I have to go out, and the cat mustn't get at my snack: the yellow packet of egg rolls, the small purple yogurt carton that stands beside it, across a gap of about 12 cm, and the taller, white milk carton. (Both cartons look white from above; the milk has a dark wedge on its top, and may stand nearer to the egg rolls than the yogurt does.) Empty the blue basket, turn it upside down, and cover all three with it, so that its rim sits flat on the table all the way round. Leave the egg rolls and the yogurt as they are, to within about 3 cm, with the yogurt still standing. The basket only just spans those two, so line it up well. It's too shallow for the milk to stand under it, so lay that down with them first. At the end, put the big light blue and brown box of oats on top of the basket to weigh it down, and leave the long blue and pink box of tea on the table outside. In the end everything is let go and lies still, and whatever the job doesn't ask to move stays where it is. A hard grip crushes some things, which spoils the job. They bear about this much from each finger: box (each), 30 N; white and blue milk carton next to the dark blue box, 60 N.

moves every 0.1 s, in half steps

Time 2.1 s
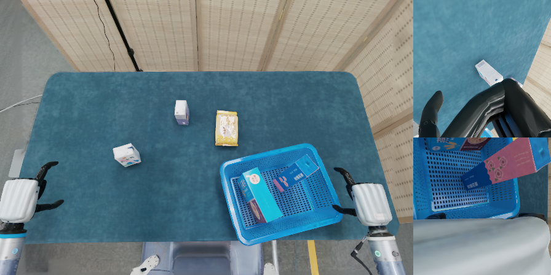C568 R596671275458579545493448585106e612601197 L390666277540576552500444583105e375601197

R489484512496494492500
R478468524493486485500
R465448536491480479500
R458444539490478473500
R452442540488476472494
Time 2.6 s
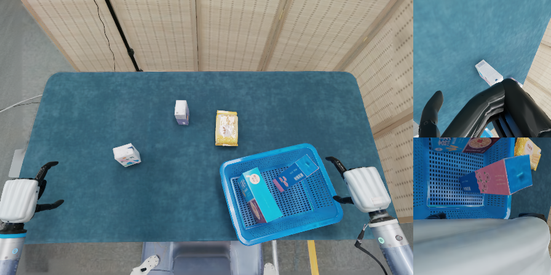C568 R588661282467588533473457586106e610586203 L390666277540576552500444583105e375601197

R451446538488476472494
R445452532487476474494
R445462525489480477500
R460474518493486483500
R467480511493488485500
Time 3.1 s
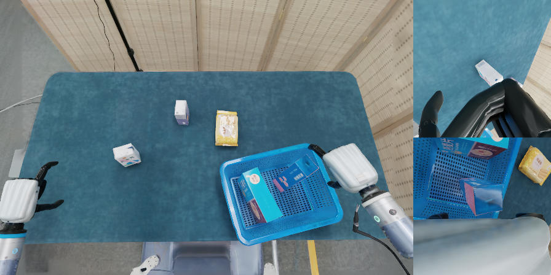C568 R577652288481596520452473584099e602567208 L390666277540576552500444583105e375601197

R470482508495488487500
R470482508496490488500
R474488506495492489500
R479490505496494492500
R488492504
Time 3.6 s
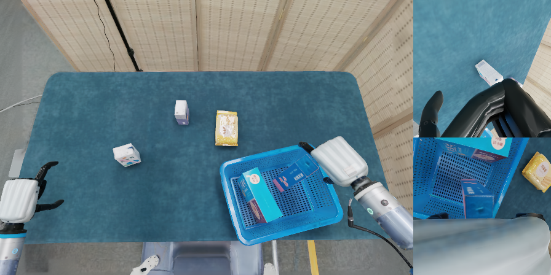C568 R571649289488598515444481581099e598561208 L390666277540576552500444583105e375601197

R493502503
R494510501498498499500
R490514500498496499500
R492514501
R492512501500498497500
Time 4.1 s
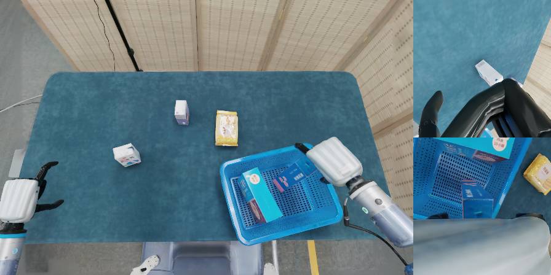C568 R570651289490598515443482580099e599562209 L390666277540576552500444583105e375601197

R496506502
R494500501
hold
hold
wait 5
R500516500
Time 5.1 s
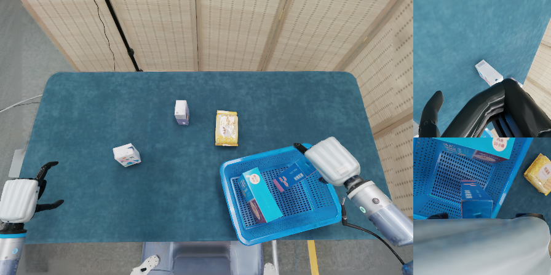C568 R569652290490598515442482580099e599563210 L390666277540576552500444583105e375601197

R500532500
R501544498
R504546498499500502500
R502540497
R502534497
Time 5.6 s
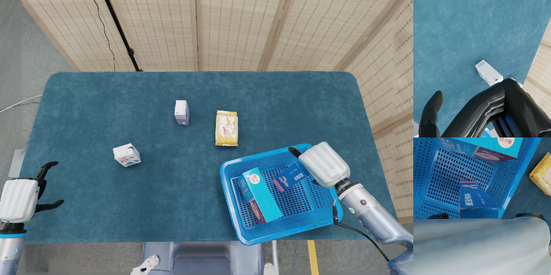C568 R569661290490598515442482579099e602571213 L390666277540576552500444583105e375601197

R501520498497500500460
R504508498497500500460
R503502500500500500460
R503502500501500498460
R503502500500500500460
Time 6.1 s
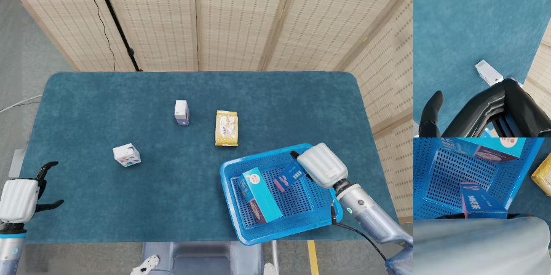C568 R569663290490599514441483579048e602572214 L390666277540576552500444583105e375601197

R501502498500502500460
R501500498500500500460
R501488498
R503474500
R499448502
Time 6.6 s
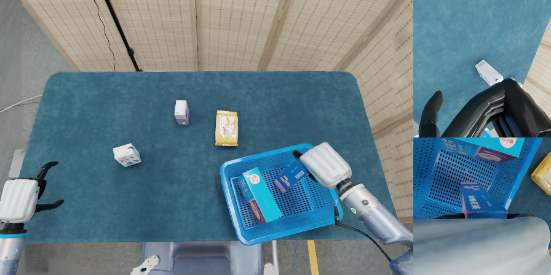C568 R570660289489599513442483580048e601568212 L390666277540576552500444583105e375601197

R496430502
R497414505
R499408504
R498410503
R498418503
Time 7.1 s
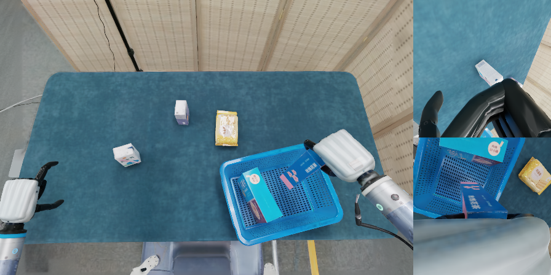C568 R569641289488598513443483580048e593554205 L390666277540576552500444583105e375601197

R499454502
R499482502
hold
hold
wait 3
R526490509501508498490
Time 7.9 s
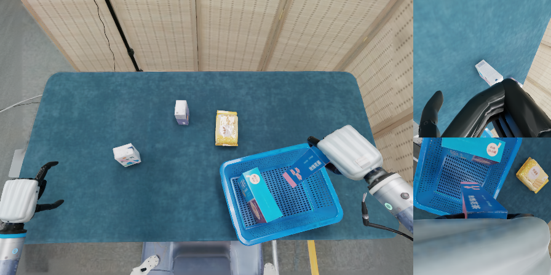C568 R570635290490599513442483580048e590550202 L390666277540576552500444583105e375601197

R556484515501514498490
R547486514501512498490
R549490510501512498490
R560488513501516498490
R577484516502520497490
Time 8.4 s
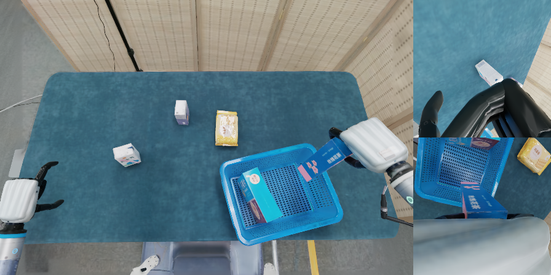C568 R583632293492598516452482586048e590550201 L390666277540576552500444583105e375601197

R576488514501520498490
R577492516501520498490
R576496517501520498490
R574506516501520498490
R574512516500520500490
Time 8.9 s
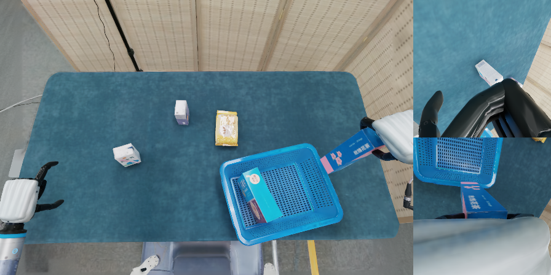C568 R601630298496598518466482592048e591551202 L390666277540576552500444583105e375601197

R576518514500522500490
R573524515500522500490
R568534514499520502490
R567536513499520502490
R565540512499520502490
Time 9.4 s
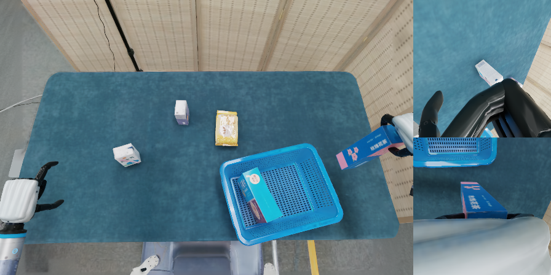C568 R618637302500598519482482597048e596558207 L390666277540576552500444583105e375601197

R564542514499520502490
R562544512499522502490
R562544512500522503490
R562546512499520504490
R562546512498520503490
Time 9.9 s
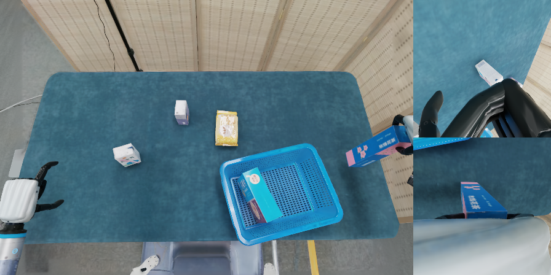C568 R633647306502598518500482598048e600567213 L390666277540576552500444583105e375601197

R561546511499520502490
R552544513500518503490
R545538512500516503490
R525522506499510502490
R517520504499506502490
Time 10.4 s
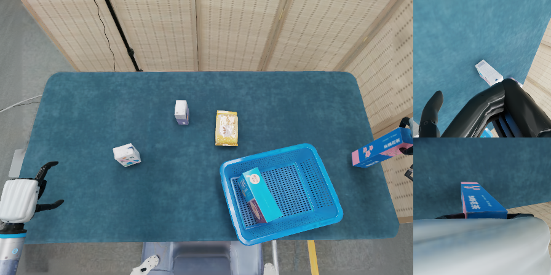C568 R644655308503598517512482598048e602576217 L390666277540576552500444583105e375601197

R517524504500506500490
R518528503
R509518501
R507514500
R504516498
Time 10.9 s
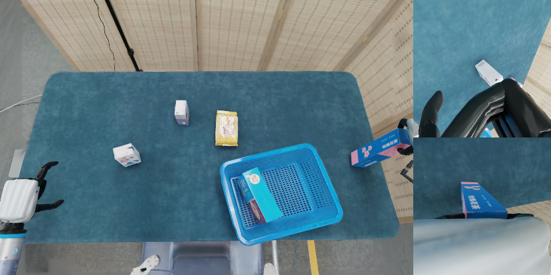C568 R646660309503598517514482597048e603580219 L390666277540576552500444583105e375601197

R504518498
R504516498
R507514497
R505516496
R505514496
